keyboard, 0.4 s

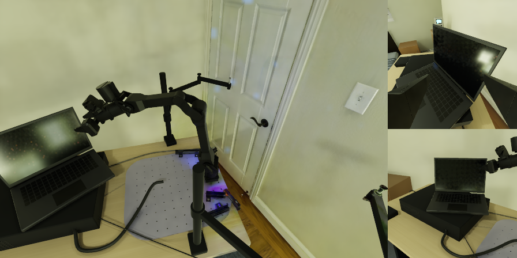R -455 469 621, -93 36 -10, -10 2 99, 86. Camera 771, 0 63 78, 100 0 0

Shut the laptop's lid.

> a38 f17 w60 i1 e2 j5
